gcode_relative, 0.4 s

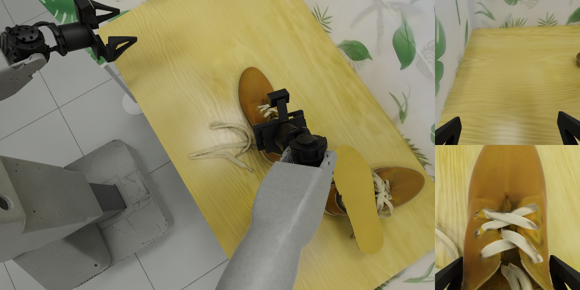R 651 -134 67, 12 55 -83, 98 -22 0, 79. L 446 250 145, 93 1 -37, 1 -100 0, 89. Base. Camera 436 -224 753, 9 16 -98, 86 -51 0

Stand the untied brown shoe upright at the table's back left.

T1 G91 G1 X-0.7 Y4.8 Z9.6 A-0.4 B0.2 C-2.1 S38.7
T2 G91 G1 X0.0 Y0.0 Z0.0 A0.0 B0.0 C0.0 S88.3
